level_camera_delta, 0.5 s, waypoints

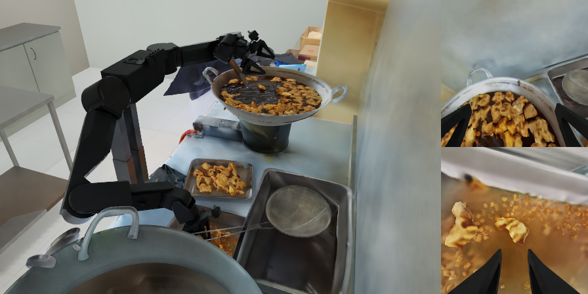R -47 887 729, 49 82 -30, -21 -22 -95, 31. L 181 443 1214, 88 35 -32, -43 31 -85, 99. Camera 924, 0 56 83, 100 0 0

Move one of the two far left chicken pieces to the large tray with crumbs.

R492471505501500503501
